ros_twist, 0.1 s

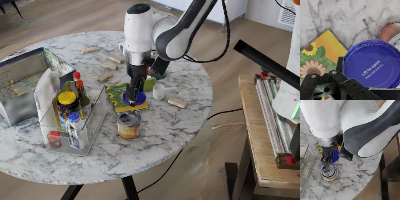R 572 85 100, 5 -1 -100, 21 98 0, 82. Camera 425 992 814, 8 -78 -62, -99 -10 -1

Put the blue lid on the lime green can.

twist: {linear: {x: -0.003, y: -0.126, z: 0.008}, angular: {x: -0.01, y: 0.05, z: 0.09}}
gripper: {position: 0.043}
